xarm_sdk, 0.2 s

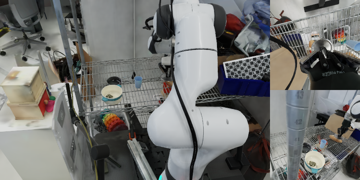R 686 -115 97, 6 -2 -100, 12 99 -1, 16. Camera -336 197 858, 76 -8 -64, -10 -99 0
arm.set_servo_cartesian([685.7, -115.5, 97.0, -179.3, 3.6, 173.0])
arm.set_gripper_position(154)

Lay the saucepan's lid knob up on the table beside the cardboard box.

arm.set_servo_cartesian([656.1, -197.0, 112.1, -180.8, 3.9, 169.4])
arm.set_gripper_position(0)
